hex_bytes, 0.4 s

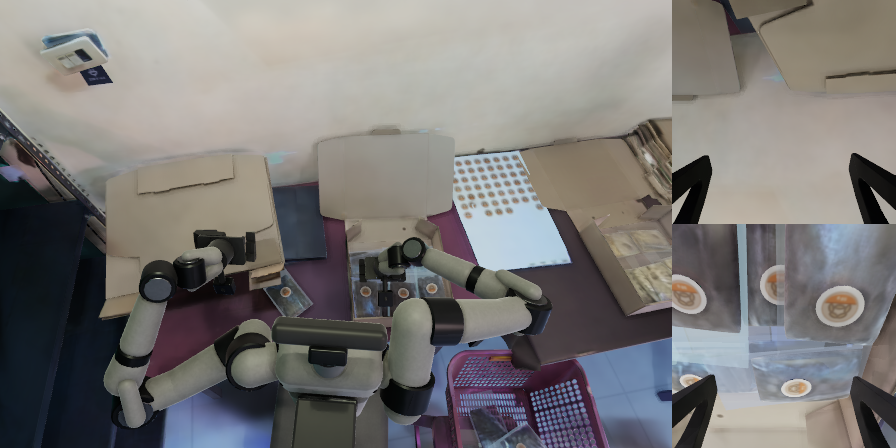R 141 1142 505, 0 99 17, -100 0 -2, 86. L -237 848 479, 8 61 79, -100 4 7, 89. Camera 1263, 1 86 52, 100 -1 0

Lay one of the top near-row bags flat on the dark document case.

8A070982080A80580D05D80080080080080080000D
